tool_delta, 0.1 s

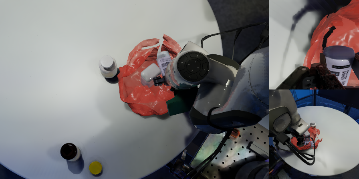R 118 1129 324, -4 98 20, -97 0 -23, 43. Camera 1184, 0 97 25, 100 0 0

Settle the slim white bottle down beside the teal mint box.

R496494490501499499461
